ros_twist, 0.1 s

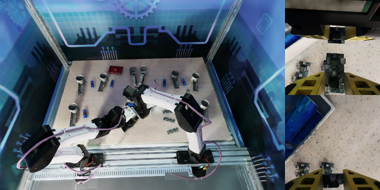R 244 -16 71, 4 -3 -100, -84 -55 -2, 24. L 209 40 75, 43 -61 -67, -82 -58 0, 24. Camera -147 -8 901, 54 -2 -84, -3 -100 0

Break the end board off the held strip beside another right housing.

right_twist: {linear: {x: -0.010, y: -0.100, z: 0.041}, angular: {x: 0.12, y: 0.03, z: -0.17}}
right_gripper: {position: 0.014}
left_twist: {linear: {x: -0.103, y: 0.053, z: -0.041}, angular: {x: -0.03, y: -0.07, z: -0.47}}
left_gripper: {position: 0.017}
